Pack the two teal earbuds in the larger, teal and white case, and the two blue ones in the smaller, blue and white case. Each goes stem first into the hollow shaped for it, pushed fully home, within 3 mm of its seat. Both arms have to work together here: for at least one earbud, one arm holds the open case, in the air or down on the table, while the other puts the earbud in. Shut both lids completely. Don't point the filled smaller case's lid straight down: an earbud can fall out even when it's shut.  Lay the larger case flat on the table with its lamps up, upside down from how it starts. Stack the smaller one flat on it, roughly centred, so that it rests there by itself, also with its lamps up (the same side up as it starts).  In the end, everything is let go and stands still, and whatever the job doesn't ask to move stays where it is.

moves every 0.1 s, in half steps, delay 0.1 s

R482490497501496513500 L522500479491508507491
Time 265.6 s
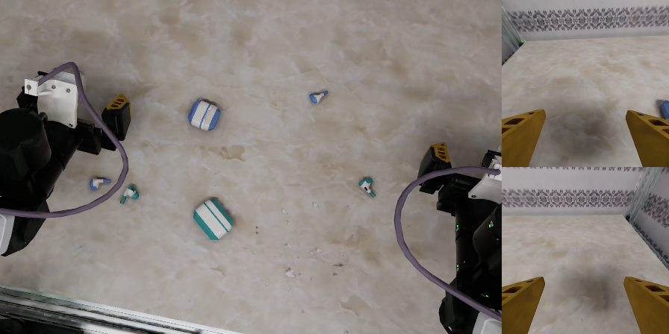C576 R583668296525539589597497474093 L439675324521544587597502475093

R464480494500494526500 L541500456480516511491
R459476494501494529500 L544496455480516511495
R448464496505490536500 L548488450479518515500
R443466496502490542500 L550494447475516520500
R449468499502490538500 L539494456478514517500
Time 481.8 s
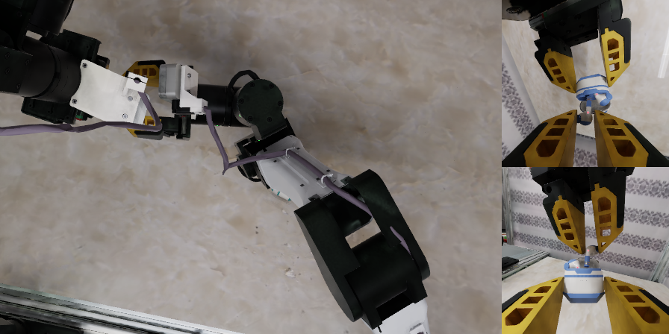C576 R456652310401483501504482598044 L452644312514595528470531410016

hold
R499498502 L501500503
R499494504 L502500505
R497492503 L501500507
R498492506 L503500508
R499496504 L503500508
L505500509
L503500508
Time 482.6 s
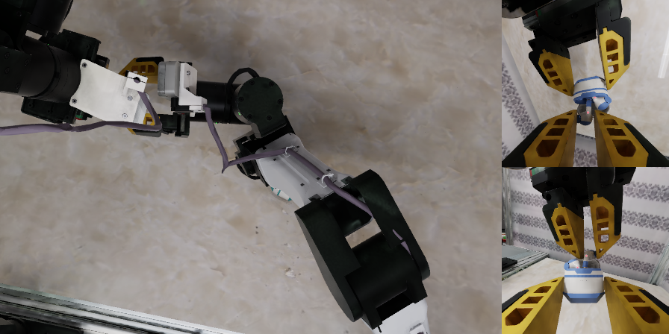C576 R456650311402482500504480598044 L452644312514595528470531410016

L503500508
L505500509
L505500509
L503500508
L504502506
L503506503
L501506503
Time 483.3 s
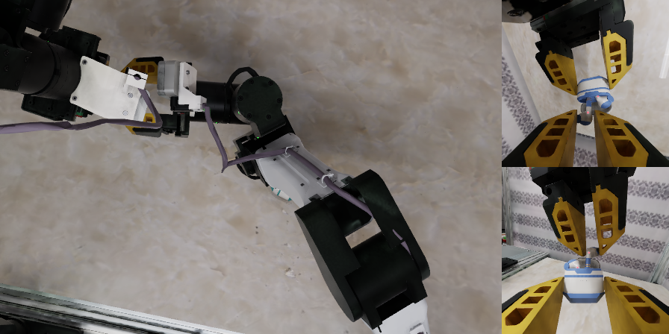C576 R455651311401483500504482598044 L452643313514595529470532410016

hold
R500496500
R500494500
R500494500
R500496500
L498500499
L496500500
L496500500
L496500500
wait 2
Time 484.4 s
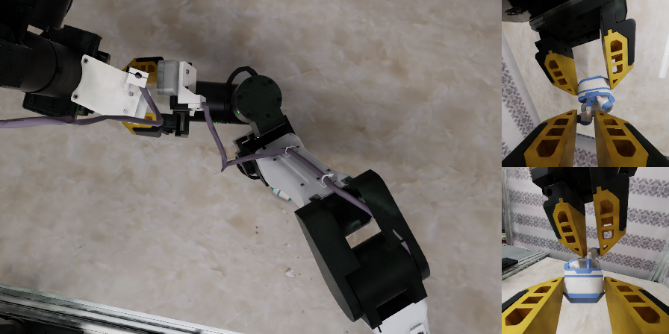C576 R455651311401483501504482598044 L452644313514595528470531410016

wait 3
R500494500 L500500500
R499492502 L501500503
R499488504
R498486506 L501502503
R499490504 L501502503
R497496501
R497498501
hold
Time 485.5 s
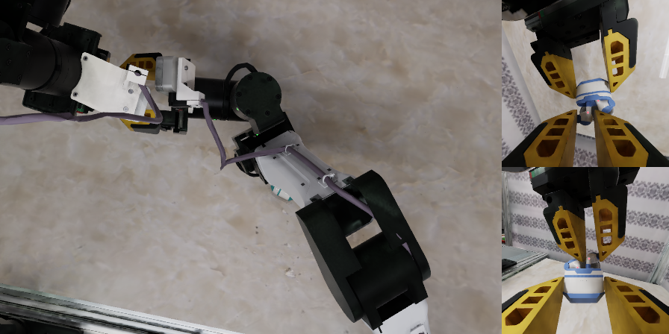C576 R455649312401483501504482598044 L452644314514595528470531410016

hold
hold
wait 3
R500500500
R499500502 L500500500
R499498504 L501502503
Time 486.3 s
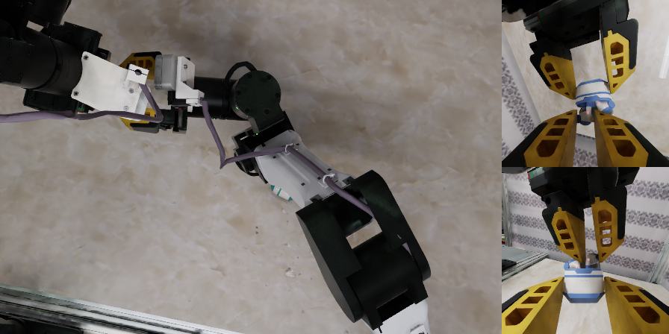C576 R455649312401483501504482598044 L452644314514595528470531410016

R499498504
R499498504 L501504503
L502504501
L503504499
L503506499
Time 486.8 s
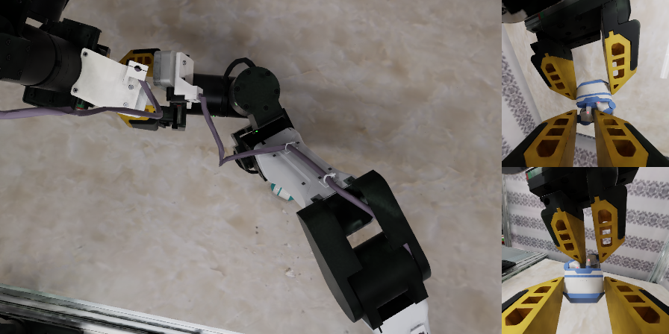C576 R455649313401483501504483598044 L452643315514595529471532410016

L501506496
L501506496
L501504498
L501504498
L499504497
L499504497
L498504499
L498504499
L498504499
L500504500
L500504500
hold
R498498499
R497496501 L500504500
R497496503 L501504503
R497494503 L501504503
R497494503 L499504502
R497494501
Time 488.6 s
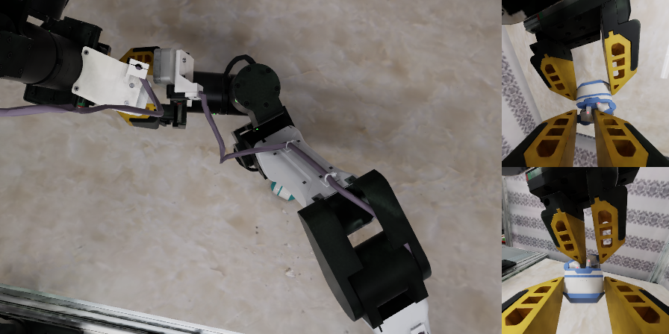C576 R455648313401484501503483598044 L452643316514595529471532410016

R497494501
R497494501
R497494501
R497494501
R497494501
R497492501
R497492501
R497494501
R497494501
R497494501
R498494499
R497492501 L502502501
R497492503 L504502501
R497492503
R497492503
R497490501
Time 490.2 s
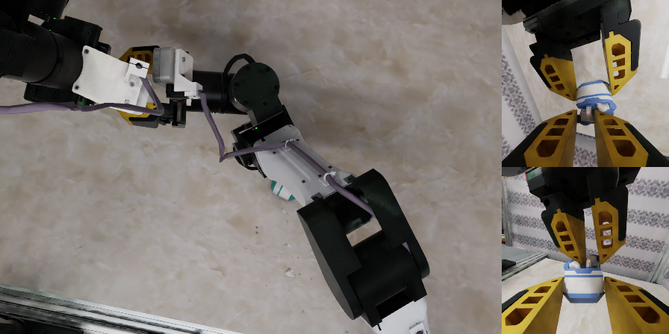C576 R455649314401484500503483598044 L452644316514595529471532410016

R497490501
R497490501
R497490501
R497492501
R499492502
R498492499
R498494499
R498494499
R500494500
R501494498 L504502500
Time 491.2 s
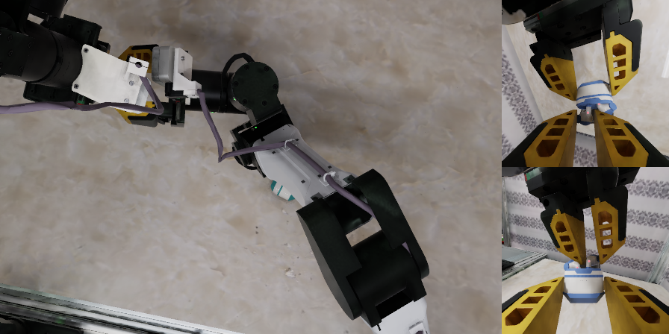C576 R454648314401484501504483598044 L452643317513594530471533410016

R501494498 L504502500
R501494498 L504502500
R501494498 L503502499
R501494498 L505502498
R501494498 L505502498
R501494498 L504502500
R501498498 L503500499
R503500499 L501498498
L501498498
L501498496
L503498497
L503498497
L501498496
L501498496
L501498496
L503498497
L503498497
L503498497
L501498496
L501498496
L501498496
L502496494498498499514
L501496496
L500496494
R503502503 L495500491494498500494
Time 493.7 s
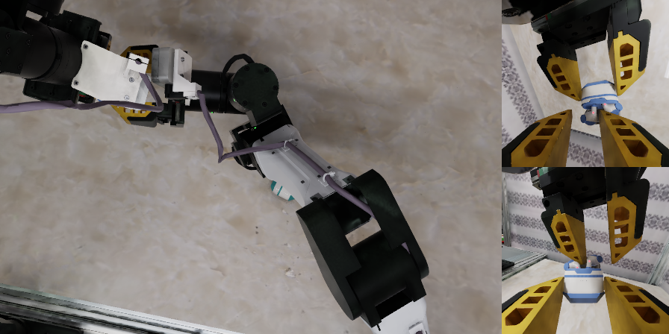C576 R454648314401483501504481598044 L452642318514594531471534411028

R503504503 L493496491494498500495
R503504503 L493494491494498500494
R501504503 L493486491
R501506503 L491482490
R501506503 L489476491
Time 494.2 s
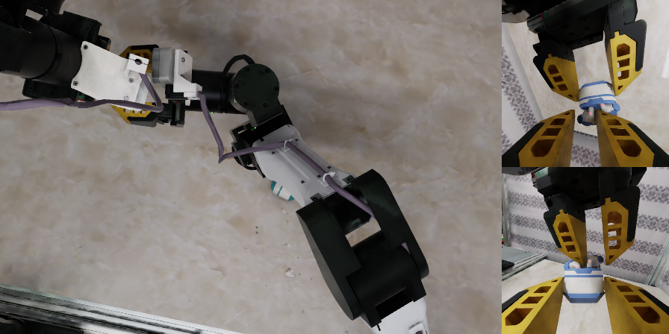C576 R454647314402482500504480598044 L452642317514595529470532410021

R500508504495502496490 L485470490
R500512504493502495490 L480466490
R500514504491502494490 L477460488
R502516505491502494490 L477462488
R502518505491500494490 L480466490
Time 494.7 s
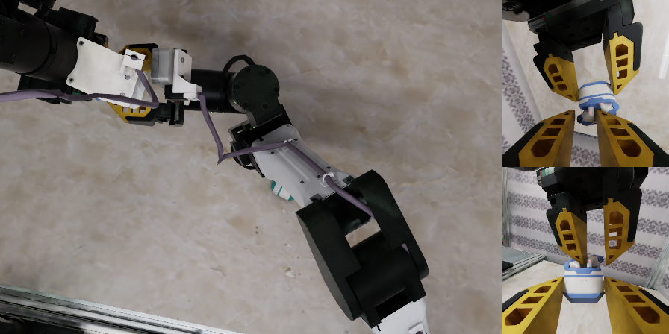C576 R454646313402481500504479598044 L452640316515595527471531409021

R501522503491500494490 L481472493
R499522502491500494490 L481472493
R499522502491500494490 L483472493
R499520502491500494490 L483472495506498502500
R500518500493500495490 L488472497506498500500
